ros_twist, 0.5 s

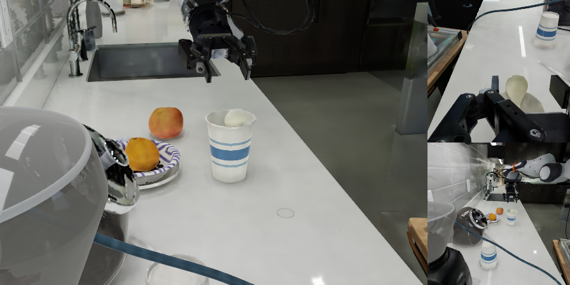R 460 -283 188, -26 89 -36, 96 28 0, 64. Camera 450 498 413, 4 -91 -41, -100 -4 0

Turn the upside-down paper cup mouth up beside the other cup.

twist: {linear: {x: 0.001, y: 0.128, z: -0.008}, angular: {x: -0.10, y: 0.07, z: -0.05}}
gripper: {position: 0.088}
